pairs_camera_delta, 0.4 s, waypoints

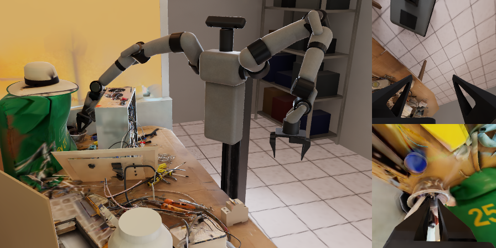R -538 31 1828, -41 89 19, -9 17 -98, 16. L 363 112 1276, 0 94 34, 97 8 -24, 89. Base. Camera 713, 0 -94 -34

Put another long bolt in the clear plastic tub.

R: position x=+88 y=-34 z=+1 rotation rx=+2.8 ry=-2.8 rz=-6.0 grip=+1 | L: position x=+0 y=+0 z=+0 rotation rx=+0.1 ry=+0.0 rz=+0.1
